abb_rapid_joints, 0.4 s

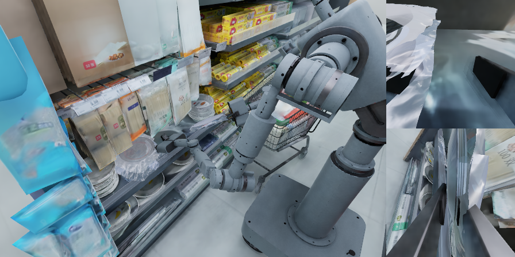R joints 1 73 -11 -92 -37 34 34, 446 43 141, 58 74 -34, 58 -8 81, 12. L joints -143 -77 136 -67 60 36 -96, 675 327 24, 87 4 -48, 5 -100 0, 88. Camera -89 891 850, 52 -60 -61, -76 -65 0
T_ROB_R: MoveAbsJ [1.1,73.4,-11.2,-92.0,-37.0,33.9,33.5], vmax, fine, tool0;
T_ROB_R: g_MoveTo 12.2;
T_ROB_L: MoveAbsJ [-143.5,-76.8,135.9,-66.5,60.2,35.8,-96.1], vmax, fine, tool0;
T_ROB_L: g_MoveTo 88.0;

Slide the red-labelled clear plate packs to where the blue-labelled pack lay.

T_ROB_R: MoveAbsJ [1.4,74.2,-11.5,-92.0,-35.5,35.2,32.5], vmax, fine, tool0;
T_ROB_R: g_MoveTo 0.0;
T_ROB_L: MoveAbsJ [-143.4,-76.6,135.8,-66.6,60.1,35.8,-96.2], vmax, fine, tool0;
T_ROB_L: g_MoveTo 87.1;
